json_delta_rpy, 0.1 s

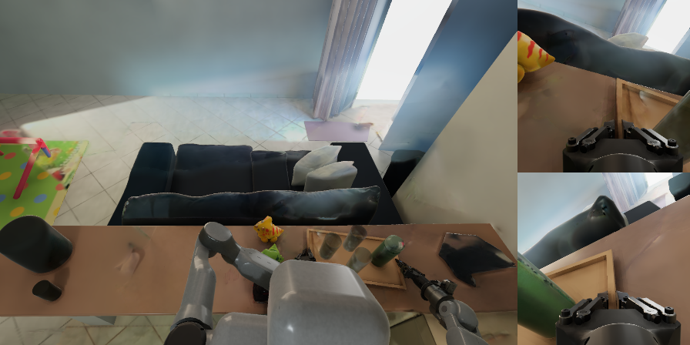R 436 -571 18, 82 20 -54, -4 -92 -40, 14. L 453 -161 18, 81 -24 -53, -1 -91 41, 13. Camera -48 57 1104, 66 3 -75, 8 -100 3

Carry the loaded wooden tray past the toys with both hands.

{"right": {"position": {"x": -0.6, "y": 0.2, "z": 4.7}, "grip": 0.00}, "left": {"position": {"x": -0.8, "y": 0.2, "z": 4.5}, "grip": 0.00}}
